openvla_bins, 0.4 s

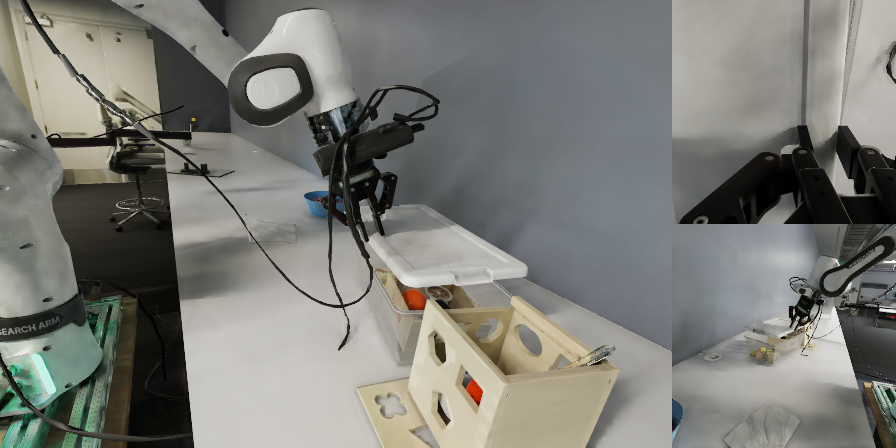R 63 12 594, 31 87 39, -92 37 -9, 25. Camera 374, 5 -94 -33

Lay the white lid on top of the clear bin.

127 140 133 128 129 125 0
